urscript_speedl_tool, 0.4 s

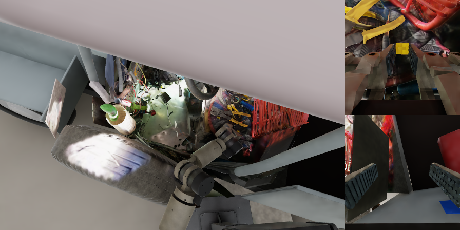R 945 985 144, -4 83 56, 81 35 -46, 76. L 427 1257 395, 50 83 26, 59 -11 -80, 21. Camera 1329, 5 93 36, 100 -6 0

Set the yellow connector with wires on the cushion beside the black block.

speedl(in_tool([0.000, 0.000, 0.000, 0.00, 0.00, 0.00]), a=5) # right
rq_move(0) # right
speedl(in_tool([-0.018, -0.195, -0.024, 0.54, 0.06, -0.31]), a=5) # left
rq_move(192) # left
